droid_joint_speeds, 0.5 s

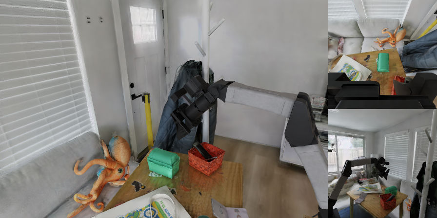R joints -8 118 124 -51 -6 -5, 519 -60 233, 71 0 -71, -1 -100 0, 72. Camera 215 578 623, 49 -79 -36, -86 -50 -6

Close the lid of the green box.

done
